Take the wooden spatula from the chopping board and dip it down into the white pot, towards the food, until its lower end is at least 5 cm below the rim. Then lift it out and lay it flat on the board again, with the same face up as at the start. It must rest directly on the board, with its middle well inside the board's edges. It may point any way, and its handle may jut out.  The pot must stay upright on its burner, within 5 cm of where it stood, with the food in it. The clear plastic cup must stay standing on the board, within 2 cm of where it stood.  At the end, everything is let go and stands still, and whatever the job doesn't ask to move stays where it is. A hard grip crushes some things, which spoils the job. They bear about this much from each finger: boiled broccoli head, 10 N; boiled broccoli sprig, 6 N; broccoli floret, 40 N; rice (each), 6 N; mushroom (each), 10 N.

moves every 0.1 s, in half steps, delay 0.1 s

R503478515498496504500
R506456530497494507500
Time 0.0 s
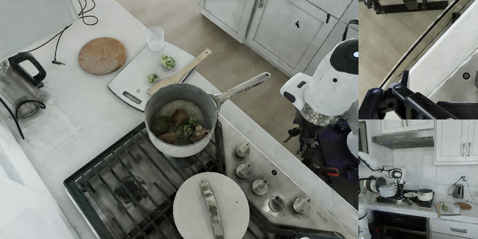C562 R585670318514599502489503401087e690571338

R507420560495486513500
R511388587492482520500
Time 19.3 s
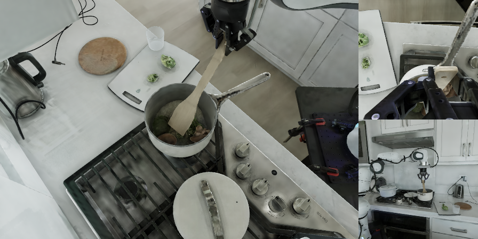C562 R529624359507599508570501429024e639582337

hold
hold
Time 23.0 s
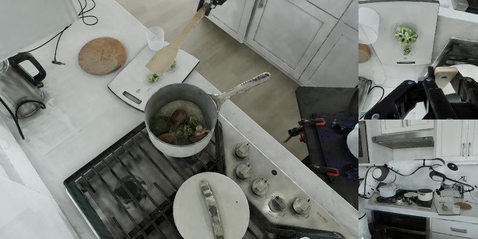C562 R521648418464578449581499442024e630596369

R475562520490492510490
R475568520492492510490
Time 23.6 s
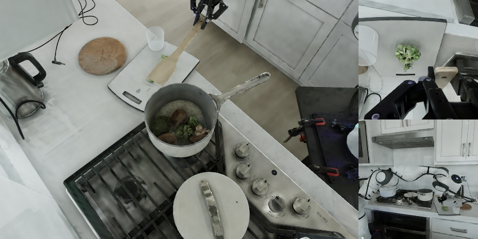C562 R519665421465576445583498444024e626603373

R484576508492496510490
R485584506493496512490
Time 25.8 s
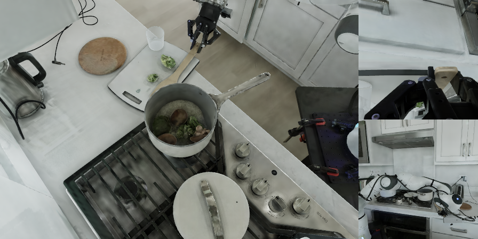C562 R518694421463573443584499445024e621611376

R493498507
R494496502
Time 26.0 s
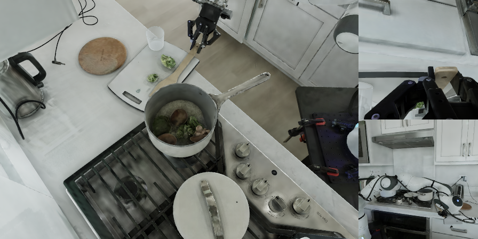C562 R517695422462572442584500445024e621612377

R496494498
R499496496
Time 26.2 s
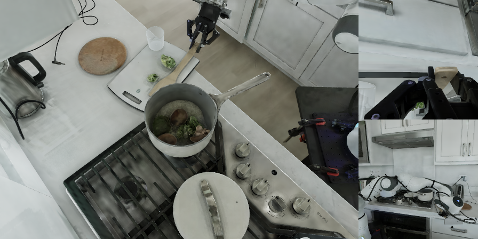C562 R517695422462572442584501445024e621613377

R502496496
R503498498
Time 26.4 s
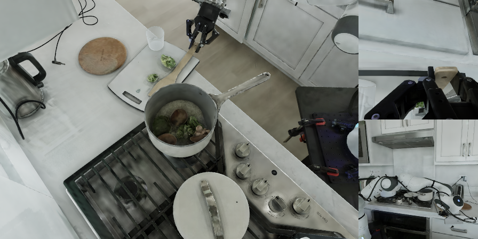C562 R516694422462572442584501446024e620613378

R504500499
R504500499
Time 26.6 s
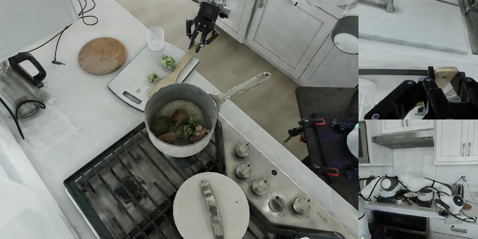C562 R516694422462572442584501446024e620613378

hold
hold
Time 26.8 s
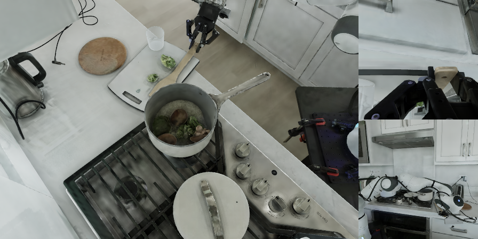C562 R516694422462572442584500446024e620613378

hold
R503500501502502499524
R503500501502502499524
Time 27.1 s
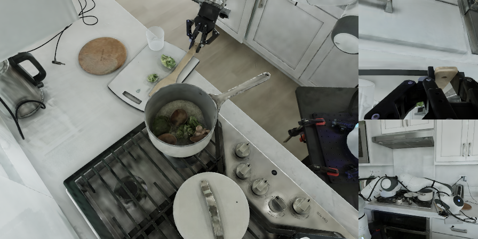C562 R516694422462572441584500446024e620613378

R503500501502502499524
R503500501502502499517
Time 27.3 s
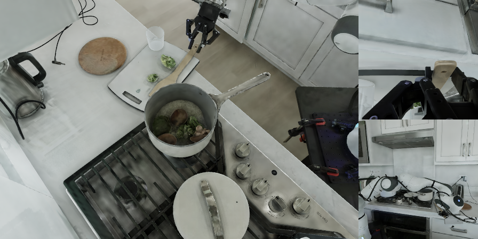C562 R516694422462572441584500446036e621613378

R503500501502500499508
hold
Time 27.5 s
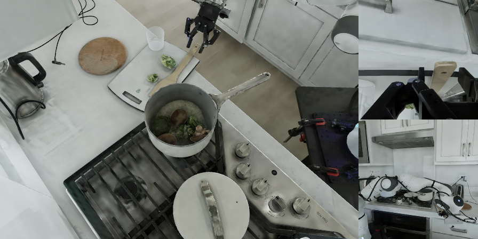C562 R517694422462572442584500446048e620613378

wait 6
R510480510
R519458524
R528422541500500500521
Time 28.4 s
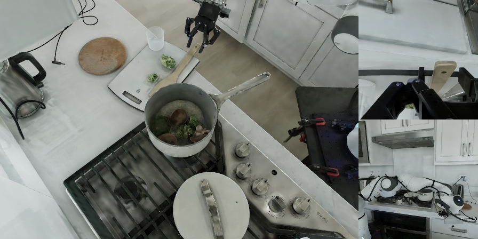C562 R517694423462572442584500446049e621613378

R538392552498500501521
R539384553497500499535
